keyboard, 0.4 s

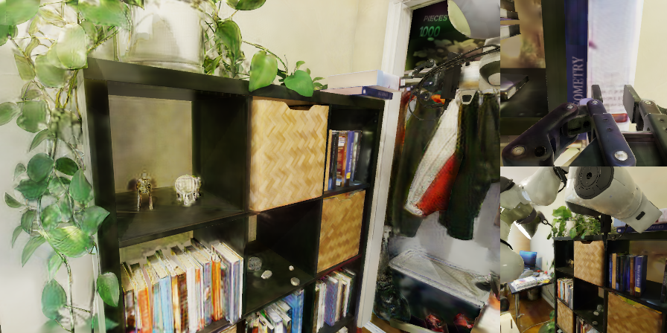R 560 -153 950, -63 1 78, 0 -100 1, 28. Camera -103, 1 19 98, 100 -3 0

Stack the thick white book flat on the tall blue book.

> a28 w24 q1 x6
